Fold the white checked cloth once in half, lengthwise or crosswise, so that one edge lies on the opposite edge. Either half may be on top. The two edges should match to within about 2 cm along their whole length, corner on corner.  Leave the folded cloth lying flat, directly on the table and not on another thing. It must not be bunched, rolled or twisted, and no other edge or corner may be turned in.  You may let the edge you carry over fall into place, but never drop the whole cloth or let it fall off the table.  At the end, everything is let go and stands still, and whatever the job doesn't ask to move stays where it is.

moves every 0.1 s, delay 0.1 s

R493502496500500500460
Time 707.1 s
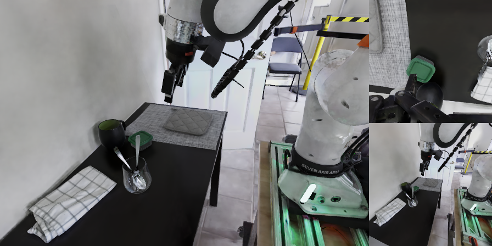C532 R494568390480596520469513406086e616471345

R485504492499501500460
R473508486499502500460
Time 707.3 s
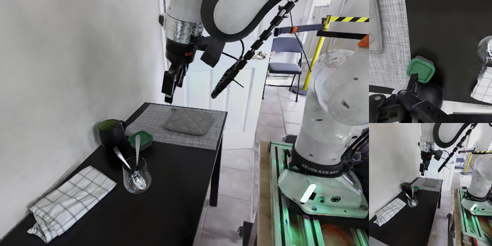C532 R494568390480596520469514406077e616470345

R461510481498503501468
R455510479498503501478
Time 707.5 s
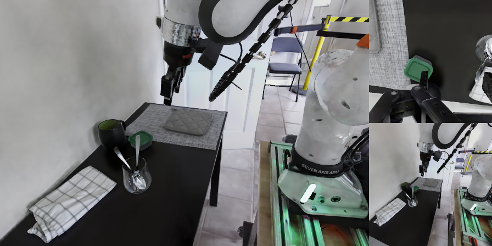C532 R491569388480596520469514406057e613470345

R451511478497503500488
R449512478497504500500
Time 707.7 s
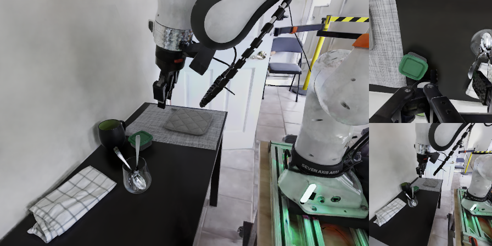C532 R486571385480596520468513406041e608468347

R447512478497504500500
R457510484497503501500
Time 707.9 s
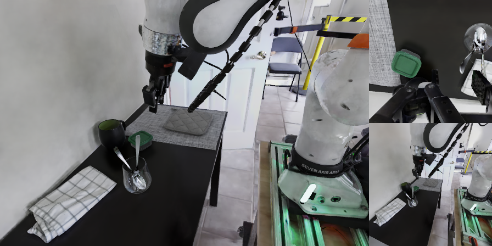C532 R480573382480596519467512406040e602467348

R457510485498503501500
R456510485498503501500
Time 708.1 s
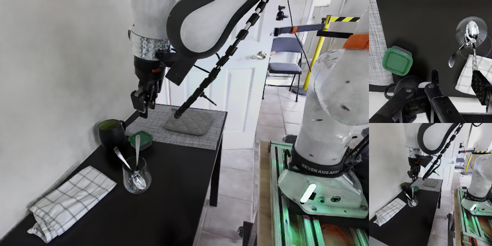C532 R474575378481596518466510407040e595466350

R452510483499504501500
R459507487500503500500
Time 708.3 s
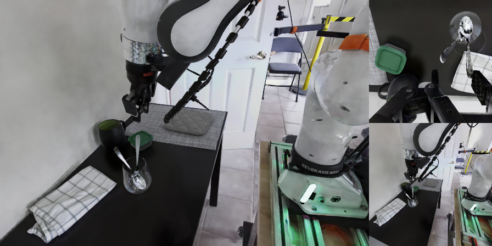C532 R470576376480597517465509407040e590465351

R457509487499503500500
R455509487499503501500
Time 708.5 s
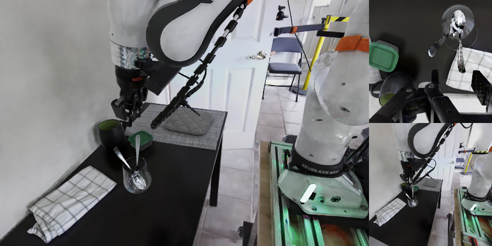C532 R464578372481597516464508407040e584466353

R451510485499504501500
R459508489500503501500
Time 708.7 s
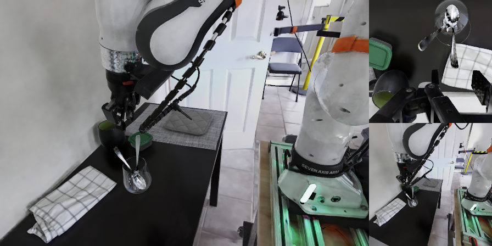C532 R459579370481597516463508407040e579466354

R457509487499503501500
R456510486499503501500
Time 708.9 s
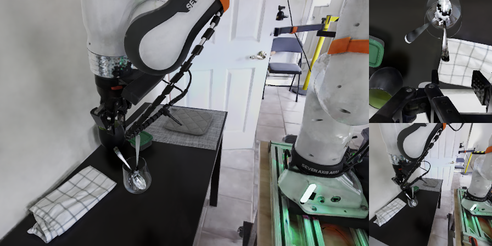C532 R454580368481597515462507408040e574467356

R452510484499504501500
R460509487499503500500
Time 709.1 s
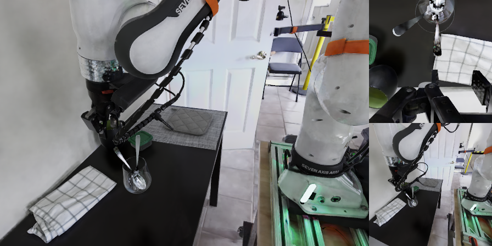C532 R449582365480597515461506408040e569468358

R459511485499503500500
R458512484499503499500
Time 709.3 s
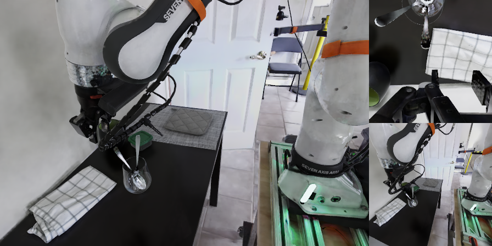C532 R443584363480597514460505409040e563470359

R454513482500504499500
R462511486500503499500
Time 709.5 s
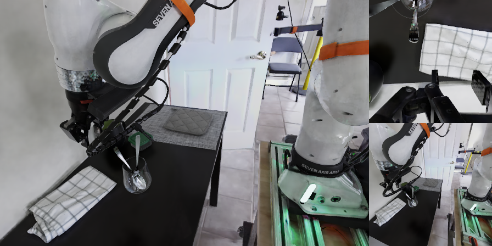C532 R438585360479597513459504409040e558472360

R462514486500503499500
R462518487500503499500
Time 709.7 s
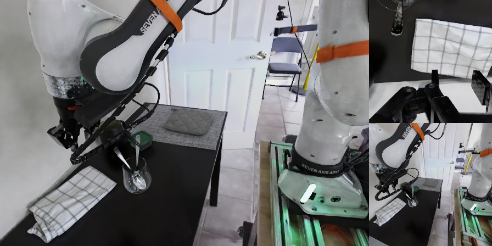C532 R433588357479597512458503409040e553474361

R459520486500504499500
R466517489501504499500
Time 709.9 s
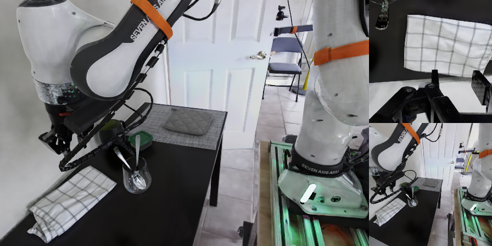C532 R428590355479597512458502409040e548477362

R466521490501503499500
R466524491501503499500
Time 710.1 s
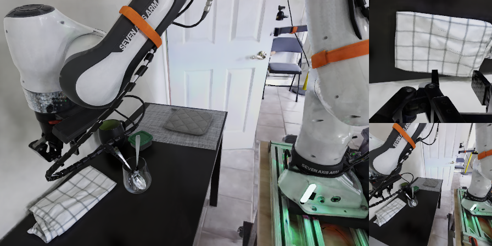C532 R424593352479597511457501410040e543480363

R463528490501503499500
R469523493502503499500
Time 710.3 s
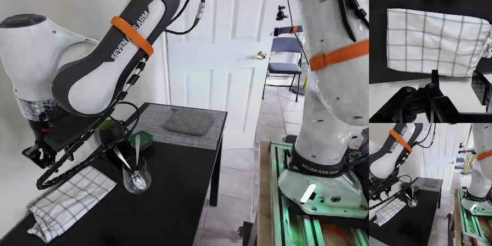C532 R420597350479597510456500410040e539483363

R468525493502503499500
R467527492502503499500
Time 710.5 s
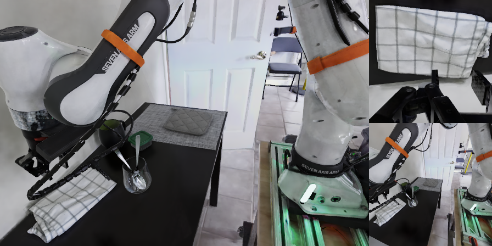C532 R416601348480597510456500410040e534487363

R465530491502504499500
R470524494502503499500
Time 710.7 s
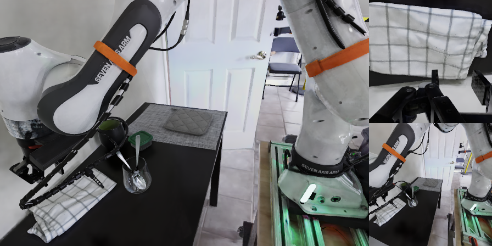C532 R413604347480597510455499411040e532490362

R471524494502503499500
R473521496502503500500
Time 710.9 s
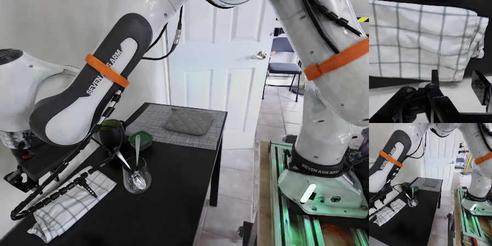C532 R410609345480598509454499411040e527494362

R474519497502503500500
R477517498502503500500
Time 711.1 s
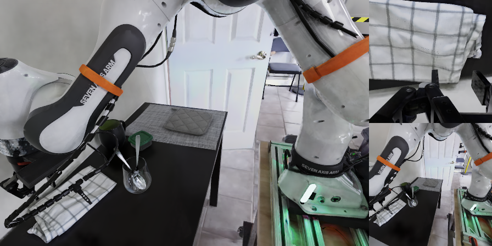C532 R406613343480598509454498411040e524499361

R479514499503502500500
R483510500503502499500
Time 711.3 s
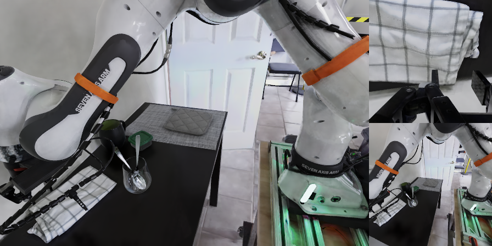C532 R403616342480598508453498412040e521503360

R486507501503502499500
R487505502503502499500
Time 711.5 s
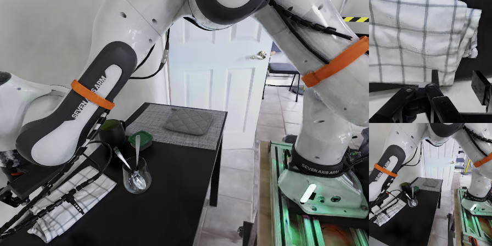C532 R402618341480598508453498412040e520505360

R488504502503502500500
R489504502503502500500
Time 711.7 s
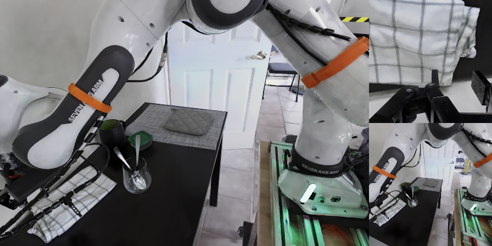C532 R400619341480598508453498412040e519507359

R490505502503502500500
R490504502503502500500
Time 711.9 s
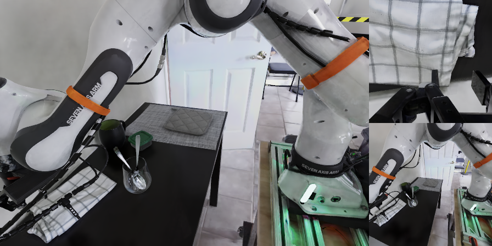C532 R399620340480598508453498412040e518508359

R492502504503502499500
R494500505503502499500
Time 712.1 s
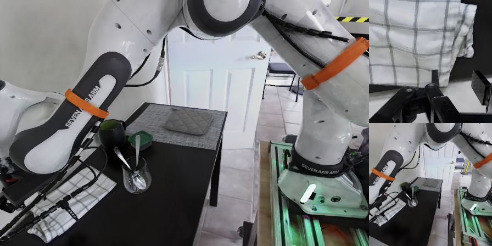C532 R398621340480598508453497412040e517509359

R495498505503502499500
R496498505503502500500
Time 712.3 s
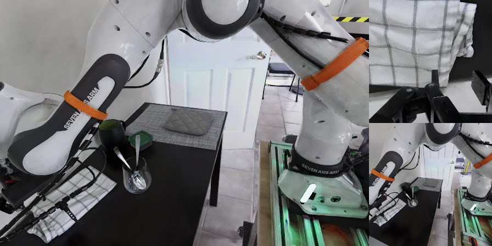C532 R398622340480598508452498412040e517510359

R497497505503501500500
R497498504
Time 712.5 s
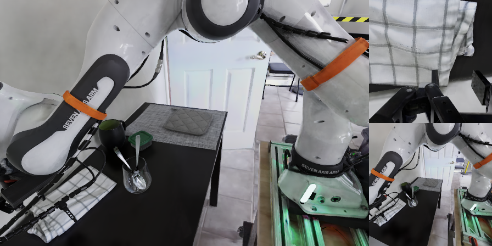C532 R398622340480598509452498412040e517510359

R498499503
hold
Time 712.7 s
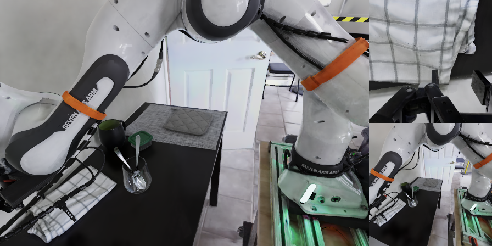C532 R397621341480598510452499412040e517511358

hold
hold
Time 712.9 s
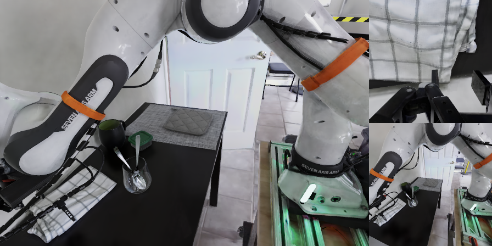C532 R397621341480597511452500413040e516511358

hold
hold
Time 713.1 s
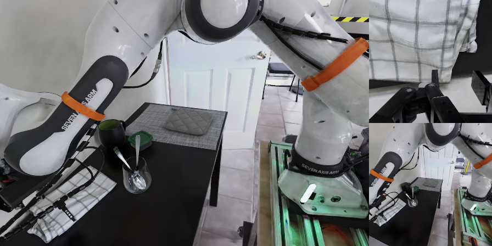C532 R397621341480597511451500413040e516511358

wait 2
R500502500
R499505500500501499500
R499507500
R498509500
R498510500
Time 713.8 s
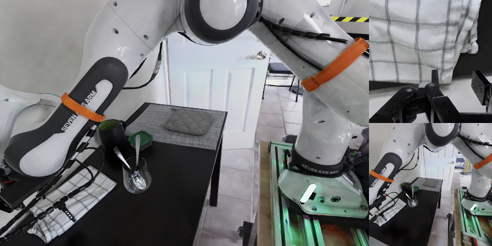C532 R397622341481598511451500413040e516512358

R497509500
R497509500
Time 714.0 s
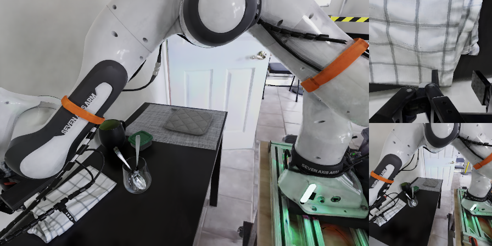C532 R397624341481598511451501413040e516513358

R496509500499501499500
R496508500
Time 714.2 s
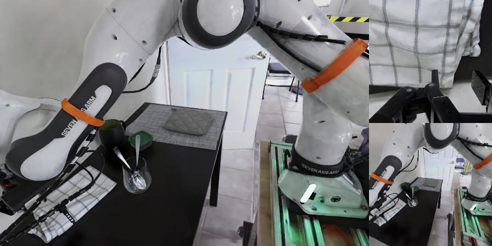C532 R397625341482598511451501413040e515514358

R496509500
R497509500
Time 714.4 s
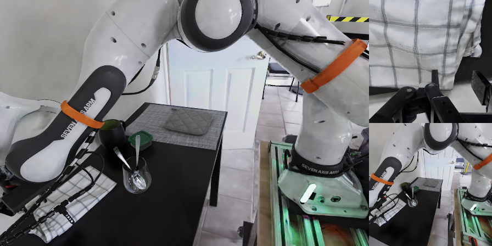C532 R396626342482598511450501413040e515515358

R498509499
R498509499
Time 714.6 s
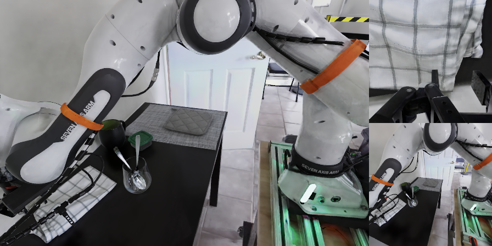C532 R396628342482598511450501413040e514516358

R498509499
R498508499
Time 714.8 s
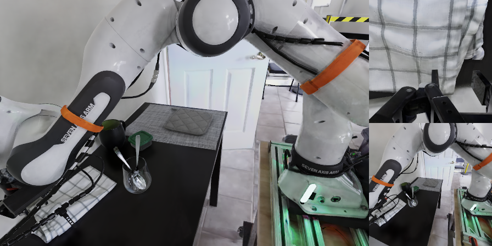C532 R396629342482598511450501413040e514517358

R498509499
R498509499
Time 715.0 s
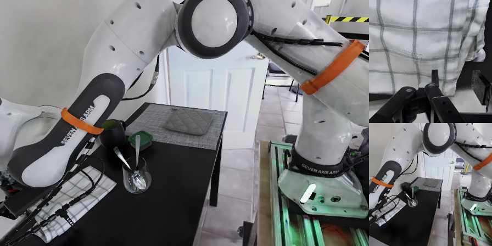C532 R396630342483598511450501413040e513518358

R497509499
R497509499
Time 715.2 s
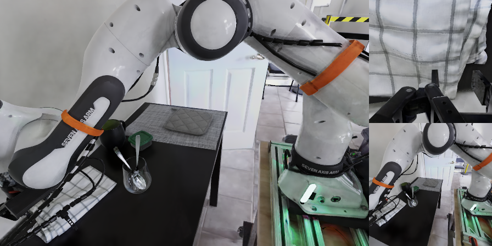C532 R396631342483598511450501413040e513518358

R497509498
R497509498
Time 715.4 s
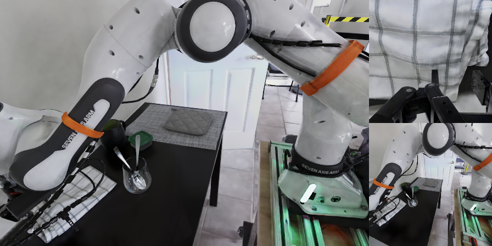C532 R396633342484598511450502413040e513519357

R496509498
R496509498
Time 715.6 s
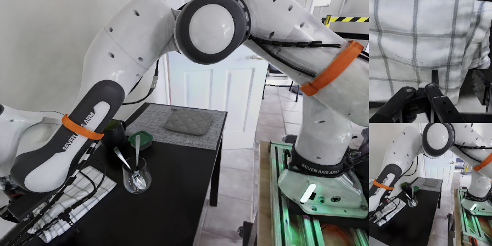C532 R396634342484598511450502413040e513520357

R495509498
R495507498499500502460
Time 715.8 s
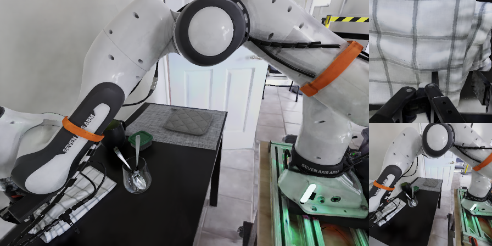C532 R397635342484598512450502413040e512521357

R495505498499500502460
R500500500500500500464
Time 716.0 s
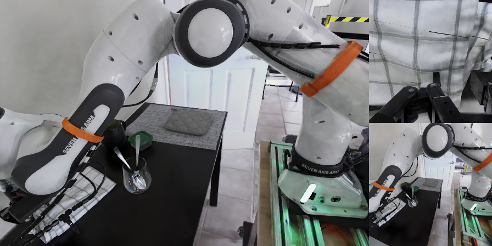C532 R396635342484598512450502413037e512521357

R500500500500500500474
R501501501500500500484
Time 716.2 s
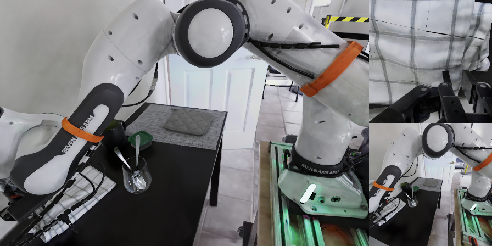C532 R396634342484598512450502413013e512521357

R501501502500500500491
R501501501500500500491
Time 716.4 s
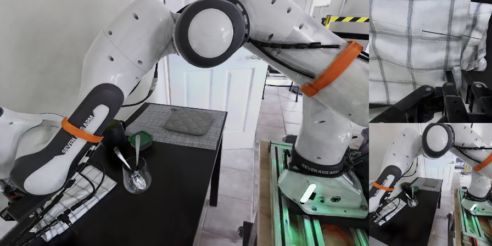C532 R396634342484598512450502413009e512521357

R501501501500500500491
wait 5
R504500497499498500491
R506499495499497500491
R509498493499495500491
R511496491499493500491
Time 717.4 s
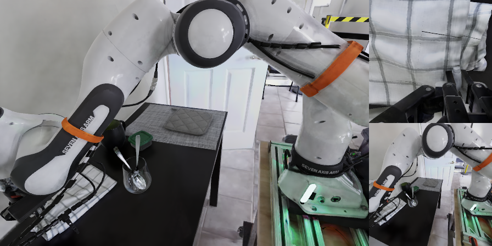C532 R396635342484598512450503413009e512521357

R514493490499491500491
R517490490499490500491
